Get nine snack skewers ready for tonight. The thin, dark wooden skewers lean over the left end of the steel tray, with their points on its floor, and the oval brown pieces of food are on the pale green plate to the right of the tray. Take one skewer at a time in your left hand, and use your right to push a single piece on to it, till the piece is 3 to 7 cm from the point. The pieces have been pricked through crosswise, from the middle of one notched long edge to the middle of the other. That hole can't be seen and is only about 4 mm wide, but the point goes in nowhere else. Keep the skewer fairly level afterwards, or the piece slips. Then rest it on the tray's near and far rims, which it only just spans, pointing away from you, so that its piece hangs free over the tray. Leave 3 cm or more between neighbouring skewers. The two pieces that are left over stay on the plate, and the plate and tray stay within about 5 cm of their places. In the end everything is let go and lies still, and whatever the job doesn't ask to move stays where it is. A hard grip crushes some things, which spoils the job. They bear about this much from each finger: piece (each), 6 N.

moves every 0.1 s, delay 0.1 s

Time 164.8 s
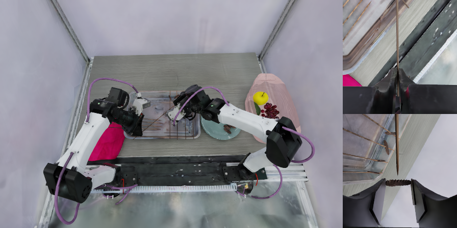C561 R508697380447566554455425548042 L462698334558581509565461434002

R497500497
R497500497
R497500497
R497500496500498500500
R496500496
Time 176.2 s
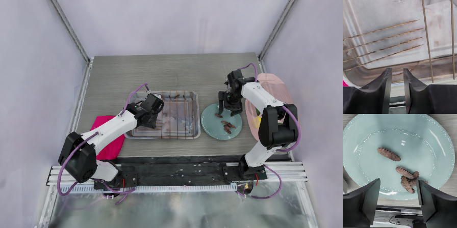C561 R564723373493599515599509491060 L467716356505589545597507475017

R491508511490529497500 L477499505496536500500
R491508510489529497500 L477499505496536500500
R492507509490526497500 L477499504496536500500
R493506508491523496500 L477499503495536499500
R495503505494516496500 L477499504495536499500
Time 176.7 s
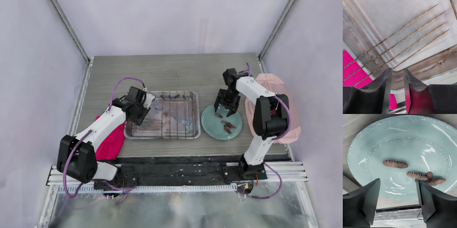C561 R561727376497600505591505459060 L453717360515592537583508445017

R497501503496510497500 L478498506495535499500
R499499503498505497500 L479498506495535499500
R500499503499503498500 L479498504495536498500
R500499504499502498500 L479498504495535498500
R500499504 L478499503494535498500
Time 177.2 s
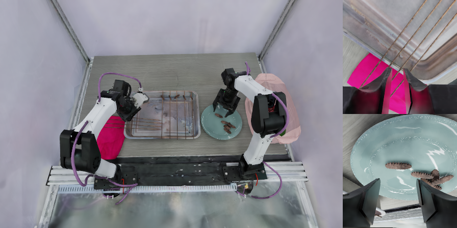C561 R560727376498600502587502450060 L440717364521595525560507420017

R500500504 L479499502494535498500
R500501502 L481499502494533497500
L489499498495526496500
L493498497495523495500
L496498496496521495500
